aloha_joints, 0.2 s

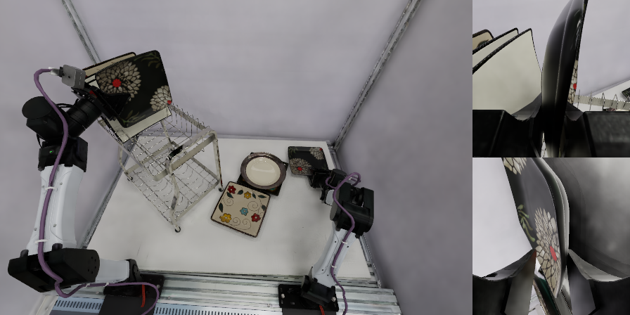R joints -19 125 62 35 -19 81, 531 -401 27, 89 3 -45, -45 0 -89, 35. L joints 15 80 94 5 41 -11, 415 306 519, 88 -44 20, -44 -90 -3, 14. Camera -99 -57 874, 64 3 -77, 6 -100 1
[0.268, 1.391, 1.642, 0.082, 0.720, -0.194, 0.16, -0.337, 2.188, 1.085, 0.607, -0.330, 1.417, 0.39]

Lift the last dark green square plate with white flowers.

[0.271, 1.404, 1.644, 0.067, 0.722, -0.197, 0.00, -0.338, 2.183, 1.084, 0.607, -0.333, 1.414, 0.40]
